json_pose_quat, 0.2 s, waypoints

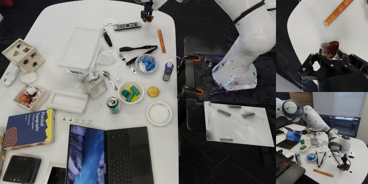R 438 -537 60, 3 -1 -100, 55 83 1, 68. Camera 416 544 994, 4 -45 -89, -100 -8 0
{"arm": {"position": [0.438, -0.537, 0.060], "rotation": [0.014, 0.288, 0.958, -0.001], "gripper": 0.068}}

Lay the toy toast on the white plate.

{"arm": {"position": [0.429, -0.521, 0.151], "rotation": [-0.001, 0.296, 0.955, 0.002], "gripper": 0.028}}
